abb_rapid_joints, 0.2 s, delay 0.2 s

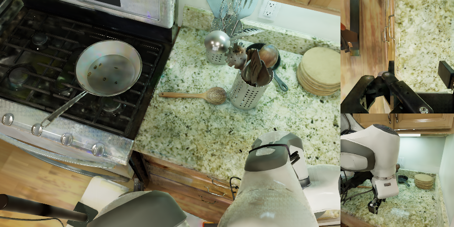R joints -20 -15 -22 -161 19 143 30, 301 -199 130, 16 24 -96, 98 4 17, 65. Camera 43 -2 964, 39 16 -91, 39 -92 0
MoveAbsJ [-20.0,-15.1,-22.0,-160.6,19.0,142.6,30.0], vmax, fine, tool0;
g_MoveTo 65.3;

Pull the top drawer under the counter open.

MoveAbsJ [-18.7,-4.3,-24.7,-161.5,37.1,152.8,29.5], vmax, fine, tool0;
g_MoveTo 35.2;
